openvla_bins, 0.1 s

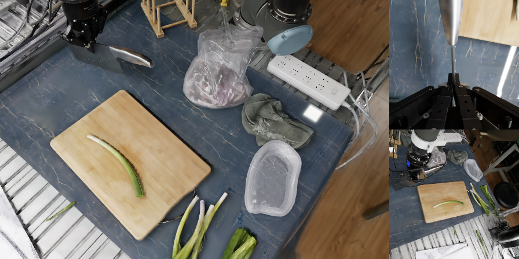R -249 -200 796, -8 49 87, -55 70 -45, 3. Camera 754, 4 -49 -87

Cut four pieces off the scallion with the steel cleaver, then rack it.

128 138 126 127 114 110 1
